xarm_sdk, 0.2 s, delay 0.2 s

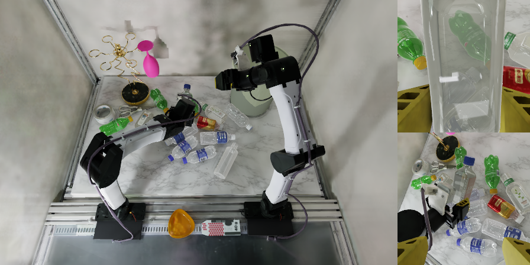R 359 -108 386, 41 57 -71, 37 -82 -44, 62. L 403 50 161, 78 -8 -62, -17 -98 -8, 50. Camera -166 -6 965, 50 -1 -87, -1 -100 1
right.set_servo_cartesian([359.1, -108.3, 386.0, -148.5, -33.1, 5.7])
right.set_gripper_position(567)
left.set_servo_cartesian([402.7, 49.7, 161.2, -172.3, -50.9, -15.9])
left.set_gripper_position(458)

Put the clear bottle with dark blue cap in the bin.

right.set_servo_cartesian([346.2, -86.5, 373.5, -144.7, -26.7, 7.9])
right.set_gripper_position(565)
left.set_servo_cartesian([362.4, 21.8, 213.3, -154.3, -70.3, -42.6])
left.set_gripper_position(301)
